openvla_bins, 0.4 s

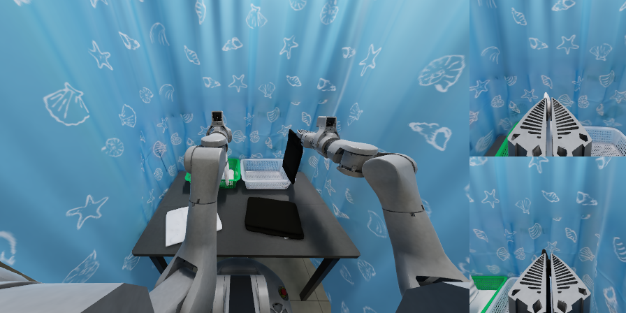R 330 -123 678, -1 -38 92, 100 0 1, 9. L -69 -144 680, -4 -38 92, 100 -2 3, 9. Base. Camera 656, 0 -86 -50

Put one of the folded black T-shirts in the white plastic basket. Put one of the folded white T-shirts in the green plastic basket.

129 121 140 127 128 127 0 135 120 140 127 129 128 0 128 128 128
